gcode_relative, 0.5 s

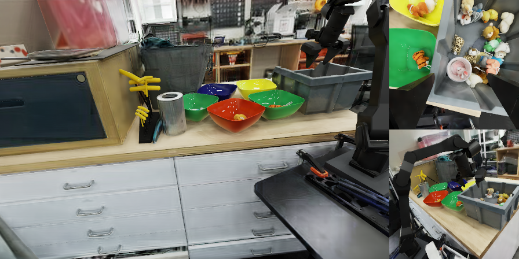R 362 -212 214, 30 -5 -95, -7 -100 3, 86. Camera -187 571 393, 82 -32 -48, -40 -91 -8

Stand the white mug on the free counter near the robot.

G91 G1 X-7.5 Y-16.3 Z-9.3 A1.6 B2.0 C-0.1 S85.7
